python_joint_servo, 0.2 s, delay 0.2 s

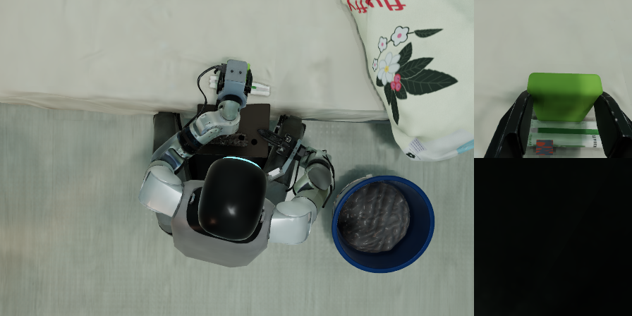R joints -45 -24 55 77 -102 -33 -85, 183 -43 441, 25 97 -6, 7 4 100, 20. L joints -37 11 -25 -12 -47 41 61, 322 58 528, 80 7 -60, 8 -100 -1, 50. Camera 145 3 1895, -3 0 -100, 25 -97 -1
right.servo_j([-0.793, -0.418, 0.957, 1.342, -1.774, -0.568, -1.489])
right.gripper.move(0.020)
left.servo_j([-0.643, 0.190, -0.439, -0.212, -0.825, 0.709, 1.058])
left.gripper.move(0.050)

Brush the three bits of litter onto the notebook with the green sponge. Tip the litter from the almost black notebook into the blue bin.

right.gripper.move(0.000)
left.servo_j([-0.463, 0.114, -0.547, -0.382, -0.767, 0.679, 1.248])
left.gripper.move(0.010)
